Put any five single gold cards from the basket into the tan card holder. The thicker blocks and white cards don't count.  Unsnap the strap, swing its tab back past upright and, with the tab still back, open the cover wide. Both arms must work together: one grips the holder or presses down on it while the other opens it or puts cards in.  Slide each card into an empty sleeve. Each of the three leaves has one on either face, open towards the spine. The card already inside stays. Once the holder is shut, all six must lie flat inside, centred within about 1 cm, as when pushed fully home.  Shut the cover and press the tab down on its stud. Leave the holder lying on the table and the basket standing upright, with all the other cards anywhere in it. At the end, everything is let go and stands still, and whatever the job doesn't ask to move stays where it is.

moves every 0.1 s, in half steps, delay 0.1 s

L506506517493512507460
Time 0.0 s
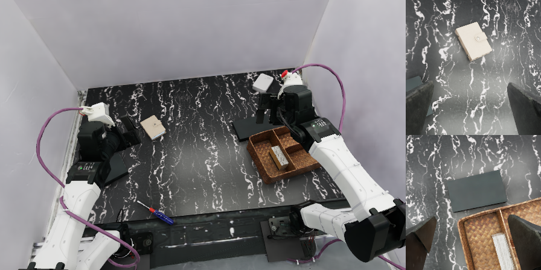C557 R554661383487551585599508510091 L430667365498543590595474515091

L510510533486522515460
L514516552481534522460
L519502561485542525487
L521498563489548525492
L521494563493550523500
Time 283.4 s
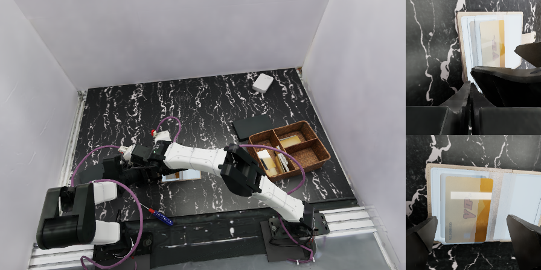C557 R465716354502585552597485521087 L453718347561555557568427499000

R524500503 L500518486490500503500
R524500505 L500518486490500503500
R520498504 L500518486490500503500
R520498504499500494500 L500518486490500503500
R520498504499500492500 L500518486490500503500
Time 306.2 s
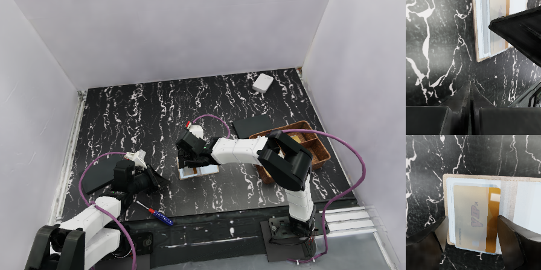C557 R480716360465582545594527523060 L463714339555559559569428507000

R452494483499496506500
R452494483499496506500
R458494483499496506500
R464494484497496508500
R468494484497496508500
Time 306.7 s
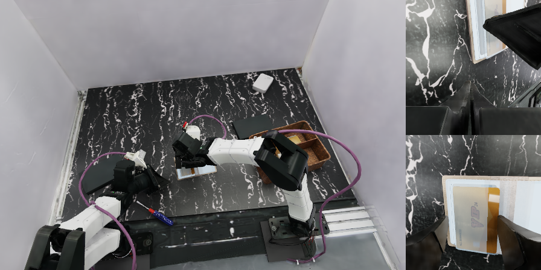C557 R477716360466582546594526523060 L463714339555559559569428507000

R468494484497496508500
R468494484497496508500
R468494484497496508500
R471494487497494506500
R479496488499494506500
R489496493
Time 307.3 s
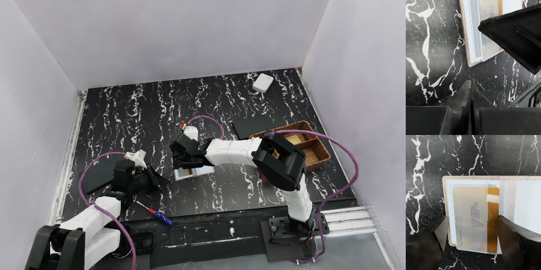C557 R474716359465582546593527523060 L463714339555559559569428507000

R494496495
R498496498
R504498502
R508500505
R508500505
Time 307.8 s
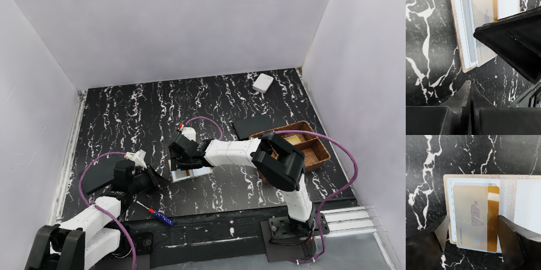C557 R472716358461581543592530525060 L463714339555559559569428507000

R508500505
R508500505
R508500505
R508500505
R508498505
R508498505 L505502509500496500500
R508500505 L510504517500492500500
R508500505 L512504521500488500500
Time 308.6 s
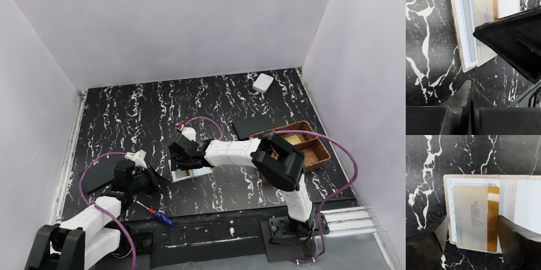C557 R472716358461581544592531525060 L463714339555560558569428508000

R508498503 L509500531504486500500
R506500503 L504494537508484501500
R506500501 L502494538510484501500
R506500503 L500496534512486501500
R506500501 L499498530512488501500
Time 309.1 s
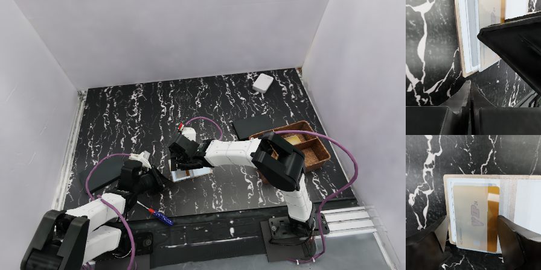C557 R472716358461581544592531525060 L466717340553562558569429513000

R506500503 L497498526510490499500
R504500500 L496498520510492501500
R504500500 L494496513508494501500
L495496510508494501500
L493498507506496501500
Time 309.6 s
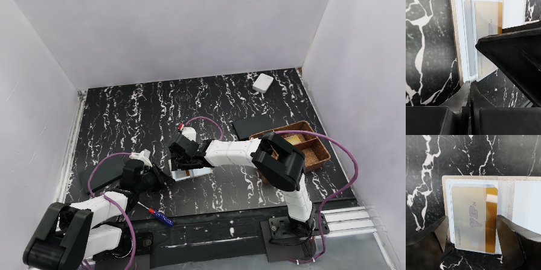C557 R472716358462581545592530525060 L466717342551560561569429513000

L493498507506496501500
L494500503
L496502500
L496504498
hold
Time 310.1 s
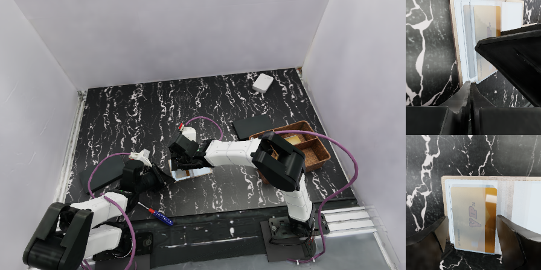C557 R472716358462581545592529525060 L466717343550559563569428513000

hold
hold
hold
hold
hold
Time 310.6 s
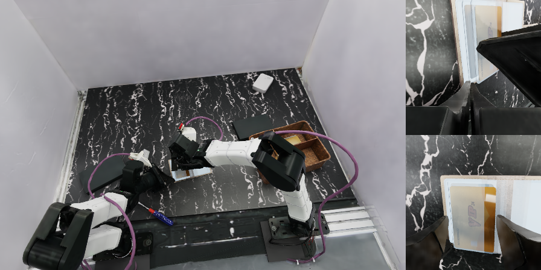C557 R473716358462581545592529525060 L466717343550559563569428512000

L500502504
L499506508
L499508512
L498512514
L497512512
L497516508
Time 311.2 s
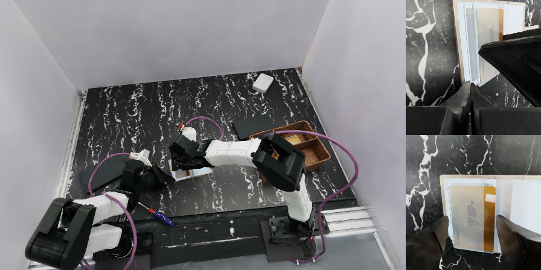C557 R473716358463581545592529525060 L466718344550559564568428512000

R496498500 L498516504
R494498499 L494522499
R494498499 L492528495
R494498499 L491532493496500504500
R494498499 L493530491493500505500
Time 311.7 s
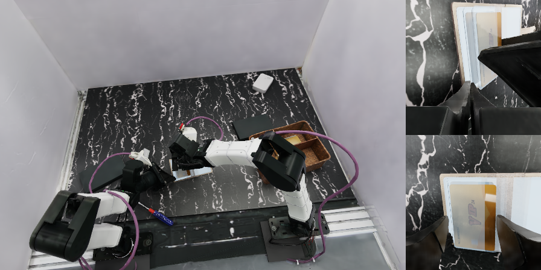C557 R473716358463582545593528525060 L466718345552555565566426510000

R494498501 L491530489491500507500
R494498501 L489530487489498509500
R494498501 L489530487489500509500
R496498502 L489530487489498509500
R496498502 L489530487489500509500
R496498504 L489530487489498509500
R496498502 L489530487489498509500
R496498502 L489530487489498509500
R496498502 L489530487489498509500
R496498504 L489530487489498509500
R496498504 L489530487489498509500
R496498502 L489530487489498509500
R504490504 L489530487489498509500
R509484507 L489530487489498509500
R510466505 L489530487489498509500
R508448503 L489530487489498509500
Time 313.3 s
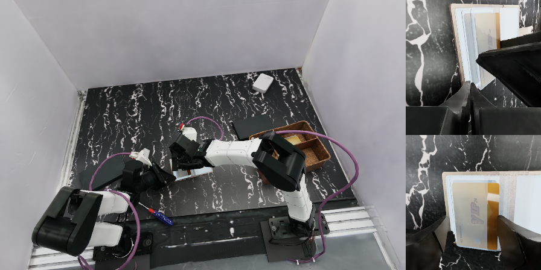C557 R473716358463582544592529525060 L467718346553554565566425508000

R510448503504496486528 L489530487489498509500
R510456503507494471528 L489530487489498509500
R512468503511490457521 L489530487489498509500
R528496503514490443500 L487530487489498509500
R543534491512488429500 L487530487489498509500
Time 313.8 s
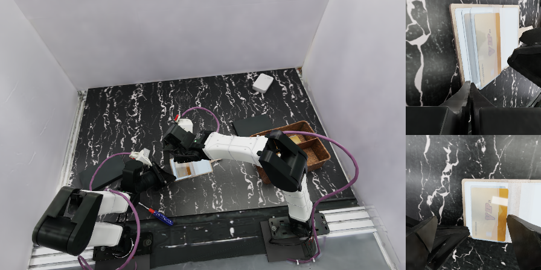C557 R469704361464581547593525528088 L467718346553554565566425508000

R552550486511488423500 L489530487489498509500
R554546488510488429500 L489530487489498509500
R551534494511490439500 L490530485489498509500
R549530495509492453500 L487530487487498509500
R543528497508496465500 L489530487487498509500
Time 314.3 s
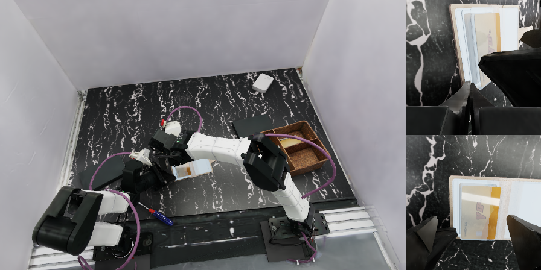C557 R471709359485586549594497534088 L467718346553553566565425508000

R537532496505496472500 L489530487487498509500
R530528497505496476500 L490530485487498509500
R529528495504496478500 L490530485489498509500
R527526495502498478500 L489530487489498509500
R527526495502498478500 L489530487489498509500
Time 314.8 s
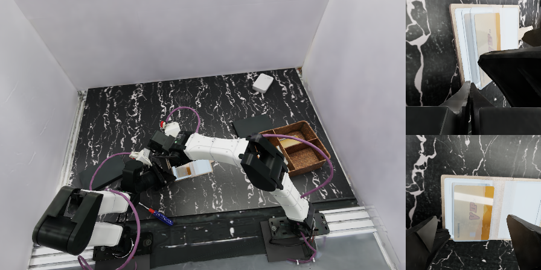C557 R472710360487586550594494534088 L467718346553553566565425508000

R527526495502498478500 L487530487489498509500
R527522495504498480500 L488530485487498509500
R523516496504498482500 L488530485487498509500
R514506498503498488500 L490530485487498509500
R510502499501498492500 L490530485487498509500
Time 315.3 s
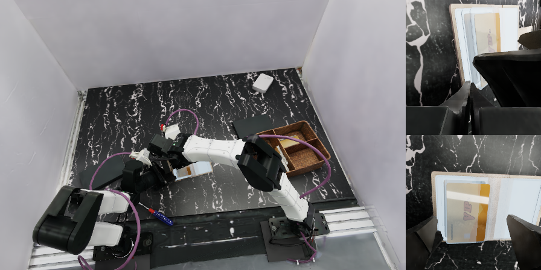C557 R475713359493586550593487535088 L467718346554553566565425508000

R506500501 L488530485487498509500
R500498502 L488530485487498509500
R496496504 L490530485487498509500
R494496503 L490528485487498509500
R494496503 L490528485487498509500
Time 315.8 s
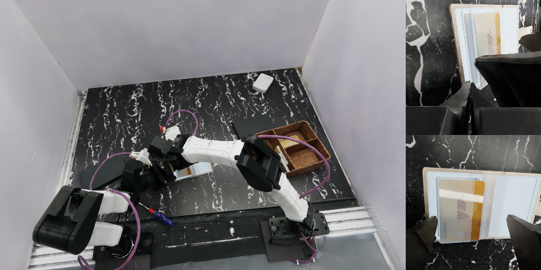C557 R476713359496586551592484536088 L467718346554553566565425508000

R496498502 L490528485487498509500
L490530485487498509500
L488530485487498509500
L490528485487498509500
R500506502 L490528485487498509500
R500512502 L490528485487498509500
R500512502 L488530485487498509500
R502518502 L490528485487498509500
R502524502 L490528485487498509500
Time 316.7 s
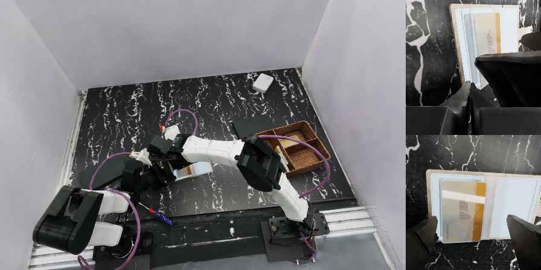C557 R476713359495586551592484536088 L467718346553553566565425508000

R504526502 L490528485487498509500
R506526501 L490528485487498509500
R508524499 L490528485487498509500
R508520497 L490530485487498509500
R510518499 L490528485487498509500
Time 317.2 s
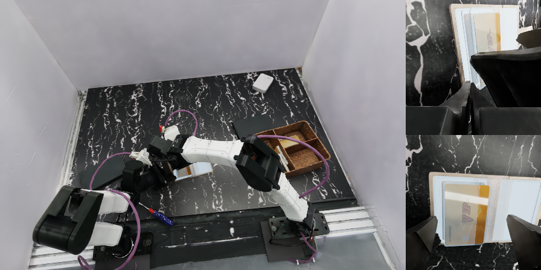C557 R475714359494586551592485535088 L467718346553553566565425508000

R510518499 L490530485487498509500
R508514499 L490528485487498509500
R502508498 L488528485487498509500
R498504498 L490530485487498509500
L490528485487498509500
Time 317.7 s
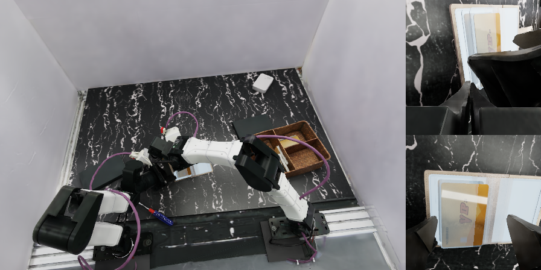C557 R476716359495586551592485536088 L467718346553553566565425508000

L490528485487498509500
L490528485487498509500
L490528485487498509500
L490530485487498509500
L490528485487498509500
L490528485487498509500
L490530485487498509500
L490528485487498509500
R506502499 L490528485487498509500
R510502501 L490528485487498509500
R514500502 L488528485487498509500
R518500502 L490528485487498509500
R518500502 L490530485487498509500
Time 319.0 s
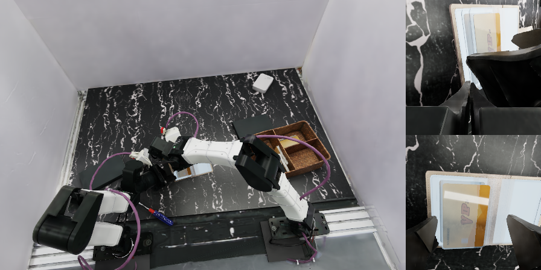C557 R475716359493586551592486536088 L467718346553553566565425508000

R518500502 L490528485487498509500
R516498502 L490528485487498509500
R518498502 L490528485487498509500
R518500502 L490528485487498509500
R518500502 L490528485487498509500
R516498502 L490528485487498509500
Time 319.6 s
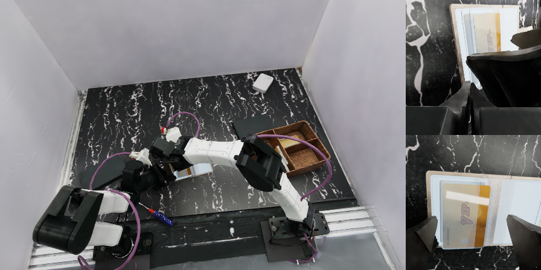C557 R476716359492586551592487536088 L467718346553553566565425508000

R516498502 L490528485487498509500
R516498502 L490528485487498509500
R516498502 L490528485487498509500
R514498502 L490530485487498509500
R512498501 L488530485487498509500
R512498501 L490528485487498509500
R512498501 L490528485487498509500
R510498501 L490528485487498509500
R510498501 L490528485487498509500
R510498501 L488528485487498509500
R510498501 L490528485487498509500
R510498501 L490530485487498509500
R510498501 L490530485487498509500
R510498501 L488528485487498509500
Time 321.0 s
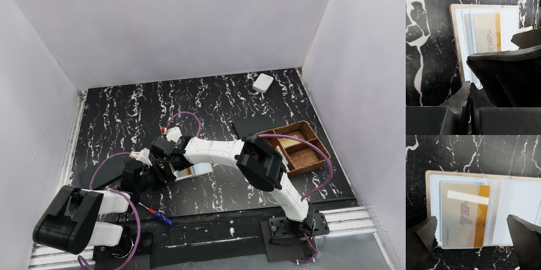C557 R477716359493586550592486536089 L467718346554553566565425508000

L488530485487498509500
L488530485487498509500
L488530485487498509500
R498496500 L488528485487498509500
R498492502 L488528485487498509500
R500488502 L488528485487498509500
R500484502 L490528485489498509500
R502480502 L490526485489498509500
R502476502 L488528485489498509500
R502476502 L488528485487498509500
R502476502 L488528485487498509500
R502476502 L488528485487498509500
R502476502 L488528485489498509500
R502476502 L490528485489498509500
R502476502 L490528485489498509500
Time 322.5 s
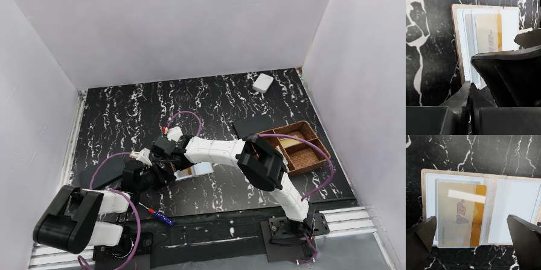C557 R477716359494586550592486536089 L467718346554553566565425508000

R500478502 L488528485487498509500
R498482502 L488530485487498509500
R496488504 L488530485487498509500
R494496503 L488528485487498509500
R492500503 L487526487489498509500
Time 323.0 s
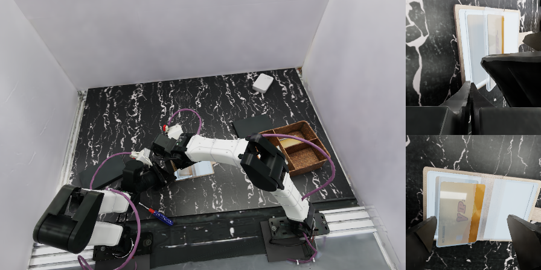C557 R479712359495586550592485536089 L467718346554553566565425507000

R492502503 L487526487489498509500
R492504503 L487526487489498509500
R492504503 L487526487489498509500
R492502503 L487526487489498509500
R492502503 L487526487489498509500
R492502503 L487526487489498509500
R492504503 L487526487489498509500
R492504503 L487526487489498509500
R496496504 L487526487489498509500
R498490504 L487526487489498509500
R504484504 L487526487489498509500
R506478505 L487526487489498509500
R509470507 L487526487489498509500
R515464508 L487526487489498509500
R521458508502500498500 L487526487489498509500
R525456509502502496500 L487526487489498509500
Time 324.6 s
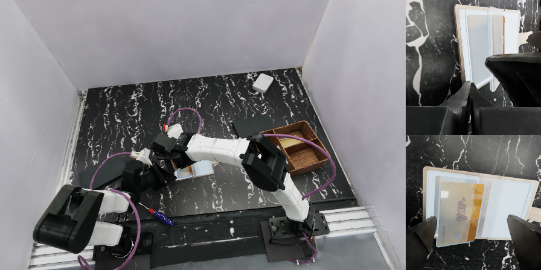C557 R479710359494586550592484537089 L467718346554553566565425507000

R521466508 L487526487489498509500
R515478506 L487526487489498509500
R511484505 L487526487489498509500
R510486505 L487526487489498509500
R510486505 L487526487489498509500
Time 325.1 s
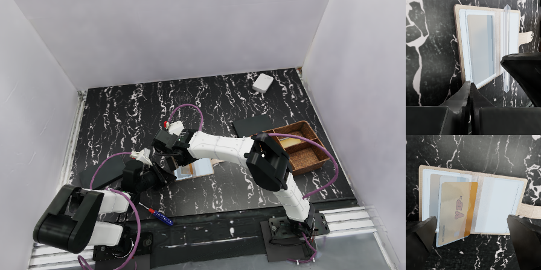C557 R481707360495586550591483537089 L467718346554553566565425507000

R510486505 L487526487489498509500
R508488505 L487526487489498509500
R506490505 L487526487489498509500
R502496502 L487526487489498509500
L487526487489498509500
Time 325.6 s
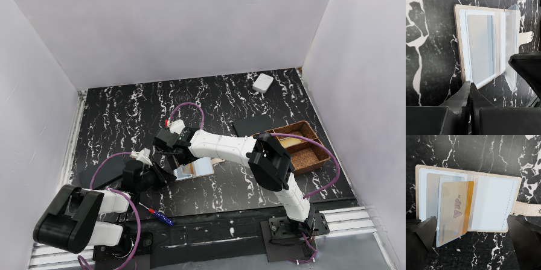C557 R482705360497586551592482536089 L467718346554553566565425507000

R496502502 L487526487489498509500
R496502502 L487526487489498509500
R496502502 L487526487489498509500
R498502502 L487526487489498509500
R496502502 L487526487489498509500
R498502502 L487526487489498509500
L487526487489498509500
L487526487489498509500
L487526487489498509500
R508496501500504500500 L487526487489498509500
R516490502500508500500 L487526487489498509500
R526486503500512500500 L487526487489498509500
R532480504502514500500 L487526487489498509500
R540480506502512500500 L487526487489498509500
R546486507500508500500 L487526487489498509500
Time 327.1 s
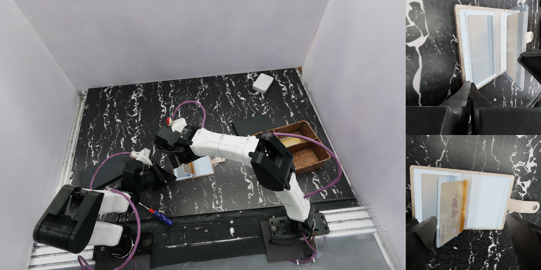C557 R485703361499585552593481532089 L467718346554553566565425507000

R546496503498506502500 L487526487489498509500
R544506499 L487526487489498509500
R539516496494498503500 L487526487489498509500
R531522493493496505500 L487526487489498509500
R519530492491492511500 L487526487489498509500
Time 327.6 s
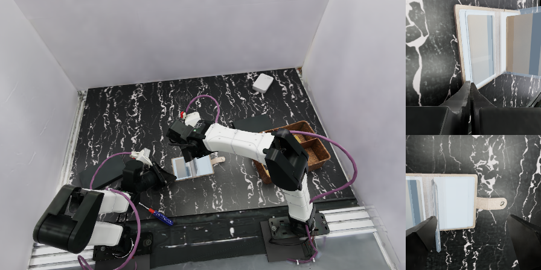C557 R500701365508584554593475526088 L467718346554553566565425507000

R507532491492492519500 L487526487489498509500
R495528491493490525500 L487526487489498509500
R485520494495490532500 L487526487489498509500
R465510492494490534500 L487526487489498509500
R455510491495490532500 L487526487489498509500
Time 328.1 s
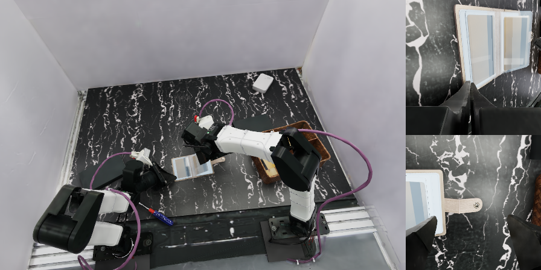C557 R511707366511584553593472525088 L467718346554553566565425507000

R451514489495490530500 L487526487489498509500
R455518487493490527500 L487526487489498509500
R457516485493490527500 L487526487489498509500
R453512487493490527500 L487526487489498509500
R449510486495490528500 L487526487489498509500
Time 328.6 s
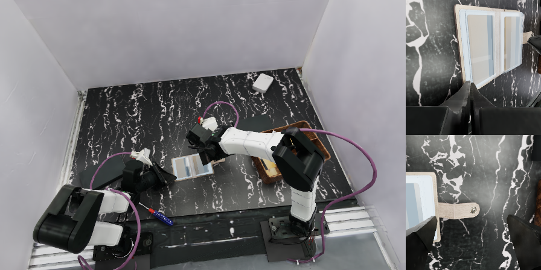C557 R513710367510584553593473526088 L467718346554553566565425507000

R447512486493490527500 L487526487489498509500
R447512484493490527500 L487526487489498509500
R447508484493490525500 L487526487489498509500
R447504484493492525500 L487526487489498509500
R447502484493492525500 L487526487489498509500
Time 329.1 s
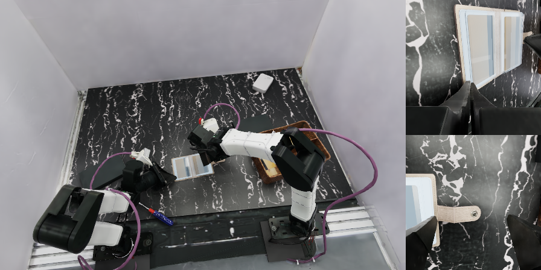C557 R513712367509584553593474526088 L467718346554553566565425507000

R450502482493492525500 L487526487489498509500
R450502482493492525500 L487526487489498509500
R454500483492492521500 L487526487489498509500
R461498488494494519500 L487526487489498509500
R469496489494494513500 L487526487489498509500
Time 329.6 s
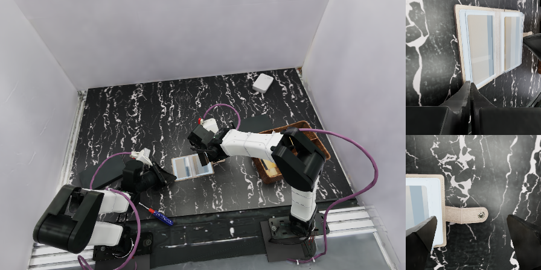C557 R510713367504585552594479527088 L467718346554553566565425507000

R475496491497496512500 L487526487489498509500
R479498492497496510500 L487526487489498509500
R483500494497498508500 L487526487489498509500
R489500495 L487526487489498509500
R496502496 L487526487489498509500
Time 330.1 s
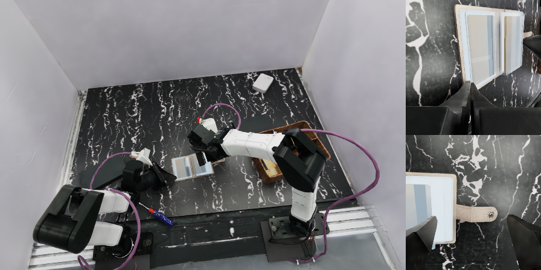C557 R507712366497586551594486530088 L467718346554553566565425507000

L487526487489498509500
R510502503 L487526487489498509500
R513500506503502494500 L487526487489498509500
R513500506503502494500 L487526487489498509500
R513500506501502494500 L487526487489498509500
R513500506501502494500 L487526487489498509500
R513500506501502494500 L487526487489498509500
R511500505501502494500 L487526487489498509500
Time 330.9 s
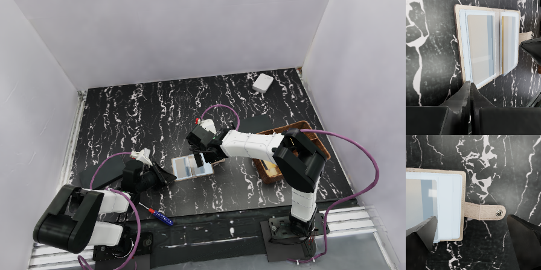C557 R505713365495586550594488530088 L467718346554553566565425507000

R508500503 L487526487489498509500
R504500502 L487526487489498509500
L487526487489498509500
L487526487489498509500
R498500504 L487526487489498509500
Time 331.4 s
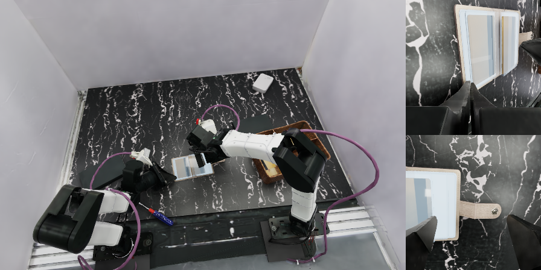C557 R507713365498586550594485530088 L467718346554553566565425507000

R496500504 L487526487489498509500
R496500502 L487526487489498509500
L487526487489498509500
L488526485489498509500
L488526485489498509500
L487526487489498509500
R497494488 L487526487489498509500
R495484475 L488526485489498509500
R473482471 L487526487489498509500
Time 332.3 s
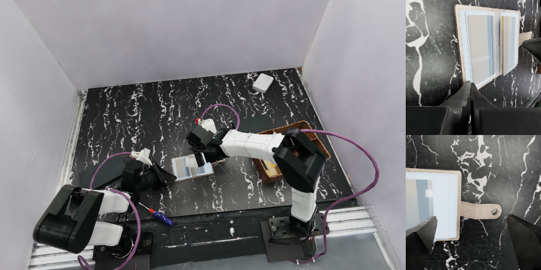C557 R506712365498586550594485530088 L467718346554553566565425507000

R453482469 L488526485489498509500
R433486470 L487526487489498509500
R437500473 L487526487489498509500
R454512475 L488526485489498509500
R468518476498504496500 L488526485489498509500
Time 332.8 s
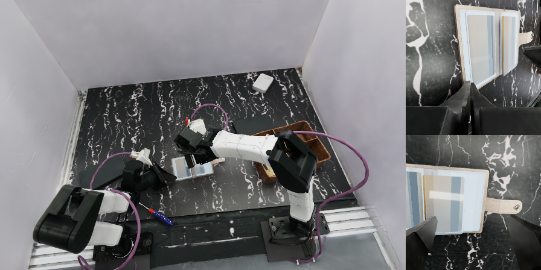C557 R496709362495586551594486531088 L467718346554553566565425507000

R474516479 L488526485489498509500
R478516481 L487526487489498509500
R485518486 L488526485489498509500
R491520489 L488526485489498509500
R497522492 L487526487489498509500
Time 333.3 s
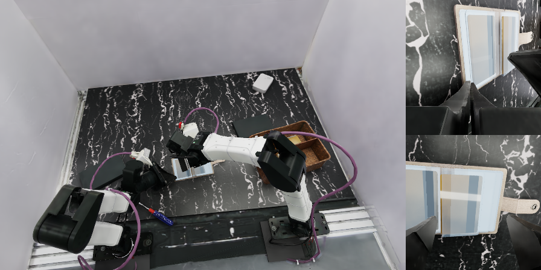C557 R491711360497586551594485530088 L467718346554553566565425507000

R497518492 L488526485489498509500
R497522492 L488526485489498509500
R497526492 L488526485489498509500
R497524492 L487526487489498509500
R499524492 L487526487489498509500
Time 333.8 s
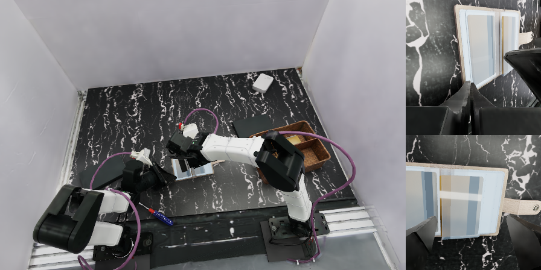C557 R491712360497586551594485530088 L467718346554553566565425507000

R501522490 L488526485489498509500
R503522488 L488526485489498509500
R503522488 L488526485489498509500
R505522489 L487526487489498509500
R505520489 L488526485489498509500
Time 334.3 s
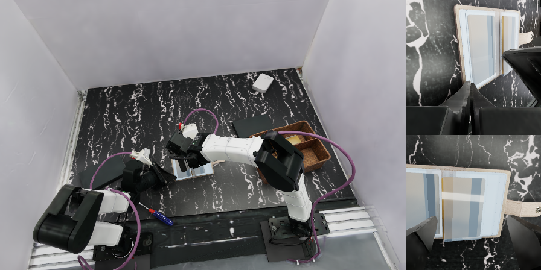C557 R491713360497586551594486530088 L467718346554553566565425507000

R503512492 L488526485489498509500
R498504498 L488526485489498509500
L488526485489498509500
L488526485489498509500
L488526485489498509500
